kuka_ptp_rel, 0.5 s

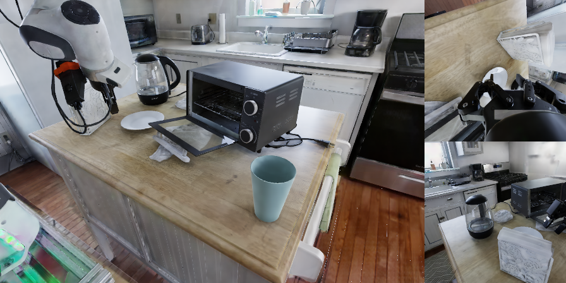R joints 12 -12 -1 -159 76 156 -27, 428 114 130, 34 48 -81, 40 71 58, 65. Camera -9 -562 415, 72 45 -53, 51 -86 -4

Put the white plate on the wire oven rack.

PTP_REL {A1 -2.69, A2 4.95, A3 -6.38, A4 -2.89, A5 33.09, A6 -8.90, A7 -28.81}
GRIP(44.9)
